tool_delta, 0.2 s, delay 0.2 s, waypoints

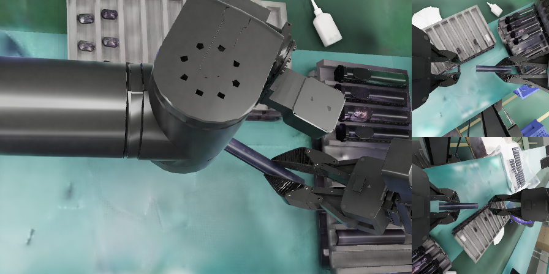R 348 651 92, -56 78 30, 46 -1 89, 19. L 223 643 153, 20 98 -10, -44 0 -90, 20. Camera 748, 34 92 19, 94 -35 0

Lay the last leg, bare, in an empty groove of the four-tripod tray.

R496498497501501501481 L497497499500500500494
